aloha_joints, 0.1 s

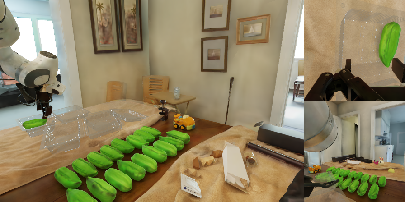R joints 45 37 12 -98 29 150 21, 393 639 117, -11 46 -88, -12 87 48, 69. Camera 201 -448 435, 64 72 -27, 75 -66 -2
[0.777, 0.648, 0.204, -1.713, 0.511, 2.619, 0.373, 0.78]

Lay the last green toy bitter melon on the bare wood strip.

[0.784, 0.742, 0.228, -1.574, 0.545, 2.560, 0.447, 0.78]
